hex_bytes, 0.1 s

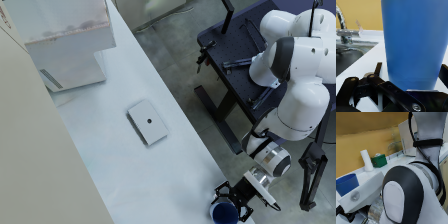R 186 1023 -84, -76 0 -65, -65 -1 76, 88. Camera 1082, 0 96 29, 100 0 0

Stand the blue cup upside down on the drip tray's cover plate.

8008008008008008000CF
